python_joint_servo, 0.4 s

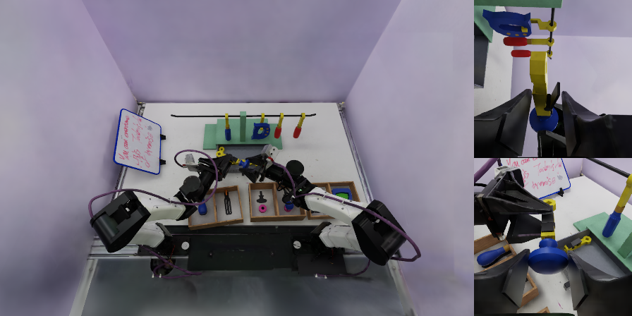R joints 37 70 26 44 -24 1, 256 -18 207, 47 88 1, 88 -47 -1, 46. L joints -46 78 17 65 -19 -92, 282 45 207, 89 -46 6, -3 6 100, 38. Camera -165 7 950, 52 1 -86, 0 -100 -1
right.servo_j([0.648, 1.218, 0.458, 0.766, -0.426, 0.014])
right.gripper.move(0.046)
left.servo_j([-0.798, 1.368, 0.298, 1.130, -0.326, -1.602])
left.gripper.move(0.038)

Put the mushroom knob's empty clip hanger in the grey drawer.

right.servo_j([0.645, 1.220, 0.458, 0.767, -0.431, 0.013])
right.gripper.move(0.000)
left.servo_j([-0.800, 1.396, 0.286, 1.168, -0.330, -1.596])
left.gripper.move(0.000)
